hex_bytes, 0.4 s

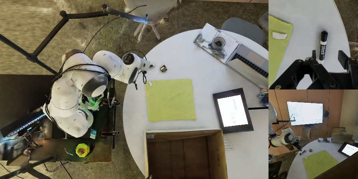R 63 1287 393, 29 94 15, -48 1 88, 49. Camera 1370, 0 98 18, 100 0 0

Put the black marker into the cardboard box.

7F9803A138008008006C9
